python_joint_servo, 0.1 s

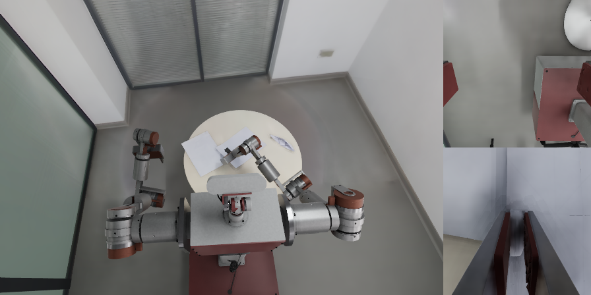R joints 134 -97 -123 -69 20 84 -1, 518 -12 42, 33 26 -91, 60 -80 -1, 8. L joints -115 -87 103 -109 -11 131 -19, 469 430 142, 1 0 -100, 1 -100 0, 84. Camera -176 41 1375, 50 -1 -87, -6 -100 -2
right.servo_j([2.335, -1.690, -2.151, -1.199, 0.349, 1.463, -0.014])
right.gripper.move(0.008)
left.servo_j([-1.999, -1.520, 1.806, -1.899, -0.188, 2.287, -0.328])
left.gripper.move(0.084)

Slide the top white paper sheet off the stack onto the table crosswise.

right.servo_j([2.332, -1.698, -2.165, -1.205, 0.294, 1.465, 0.083])
right.gripper.move(0.000)
